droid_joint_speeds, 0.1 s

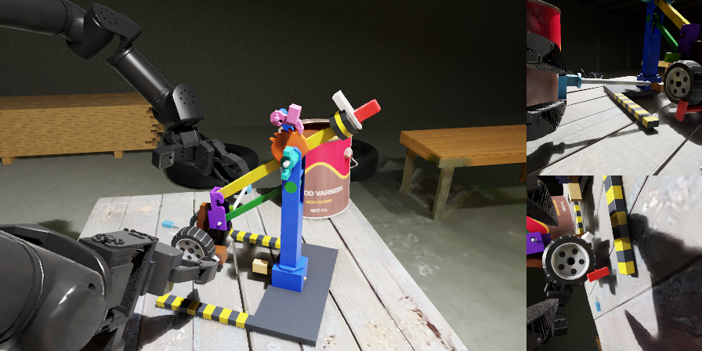R joints 86 -128 -38 -112 103 20 -2, 389 -34 84, 30 83 -47, -88 43 20, 90. L joints 106 127 55 -60 -22 -32 46, 529 236 66, 57 -79 -23, -18 15 -97, 34. Camera 424 -588 467, 16 90 -41, 99 -17 0

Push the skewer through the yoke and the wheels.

[0.00, 0.00, 0.00, 0.00, 0.00, 0.00, 0.00, 0.03, 0.16, 0.19, 0.08, 0.32, -0.21, -0.21, 0.38, 1.00]
